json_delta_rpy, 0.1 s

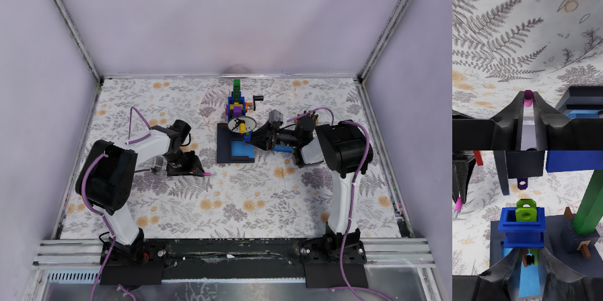R 375 -63 91, 16 99 0, 99 -16 5, 18. L 265 113 37, -3 -27 -96, 100 -4 -2, 11. Camera -192 20 958, 51 0 -86, -1 -100 0

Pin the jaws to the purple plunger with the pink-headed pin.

{"right": {"position": {"x": 0.1, "y": 3.3, "z": -1.6}, "rotation": {"roll": -0.1, "pitch": 0.0, "yaw": 0.9}, "grip": 0.07}, "left": {"position": {"x": 6.7, "y": 0.0, "z": 7.7}, "rotation": {"roll": -0.4, "pitch": -3.1, "yaw": -0.3}, "grip": 0.01}}
